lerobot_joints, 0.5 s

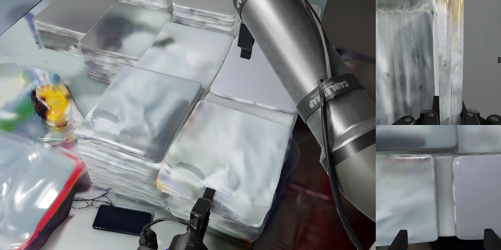R joints -133 -94 -70 -108 90 -41, 273 -689 438, 0 0 -100, -4 -100 0, 87. L joints -130 -133 -112 64 39 -89, 265 -413 229, 2 -100 0, 0 0 100, 21. Camera 151 0 971, 24 -60 -76, -93 -37 0
{"right_j1.pos": -133.2, "right_j2.pos": -93.8, "right_j3.pos": -70.4, "right_j4.pos": -107.6, "right_j5.pos": 89.8, "right_j6.pos": -40.9, "right_grip.pos": 99, "left_j1.pos": -130.1, "left_j2.pos": -133.1, "left_j3.pos": -112.0, "left_j4.pos": 63.8, "left_j5.pos": 39.4, "left_j6.pos": -89.0, "left_grip.pos": 24}

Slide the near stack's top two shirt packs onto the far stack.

{"right_j1.pos": -133.2, "right_j2.pos": -93.8, "right_j3.pos": -70.4, "right_j4.pos": -107.6, "right_j5.pos": 89.8, "right_j6.pos": -40.9, "right_grip.pos": 100, "left_j1.pos": -130.3, "left_j2.pos": -132.9, "left_j3.pos": -112.4, "left_j4.pos": 64.0, "left_j5.pos": 40.3, "left_j6.pos": -89.1, "left_grip.pos": 50}
